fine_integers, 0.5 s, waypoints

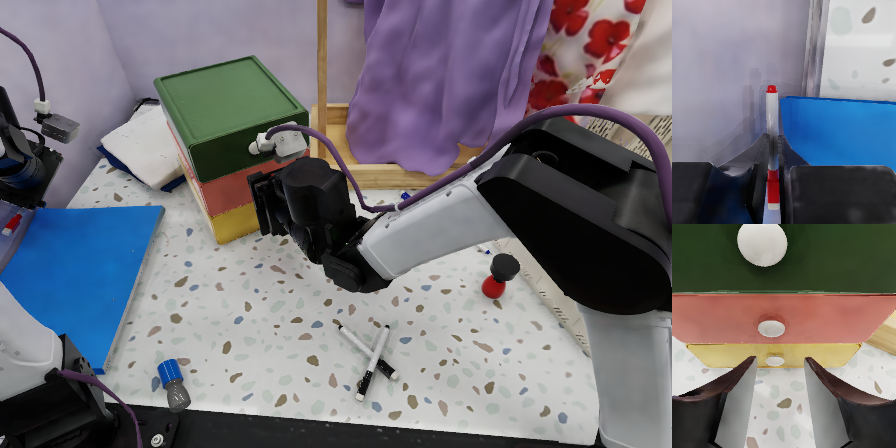R 349 140 108, 81 55 -19, 56 -83 1, 43. L 345 572 60, 50 45 -74, 4 -87 -50, 8. Camera -111 8 568, 66 4 -75, 8 -100 2
34944,13970,10836,-20783,-6433,-17143,4332,34517,57242,6022,-25313,1281,-6910,837

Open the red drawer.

35139,14900,13049,-20651,-6227,-17276,4374,34522,57237,6030,-25309,1288,-6918,0
